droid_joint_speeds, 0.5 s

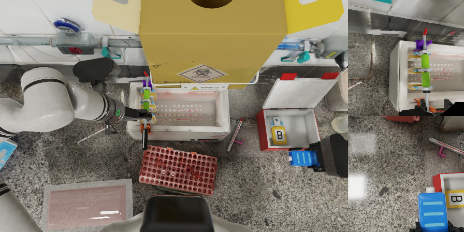R joints -97 -16 -34 -90 -25 -54 62, 225 -437 136, 0 10 -99, 100 1 1, 48. L joints -72 -53 114 100 73 87 -247, 328 103 233, 17 -30 -94, 0 -95 30, 39. Camera 149 5 845, 29 0 -96, 1 -100 0

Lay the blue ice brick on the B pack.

[0.02, -0.41, 0.08, 0.54, 0.15, -0.24, 0.07, 0.93, 0.00, 0.00, 0.00, 0.00, 0.00, 0.00, 0.00, 0.36]
